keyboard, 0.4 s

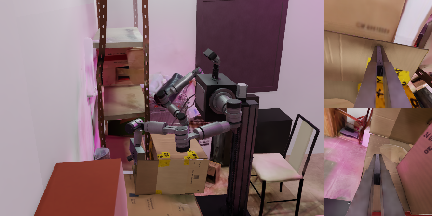R 161 911 1579, 1 36 -93, -93 -35 -14, 0. L -152 930 1489, -9 99 5, -35 -8 93, 0. Camera 1033, 0 34 94, 100 0 0

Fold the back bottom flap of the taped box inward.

R> d16 f9 w7 i1 q4 j4
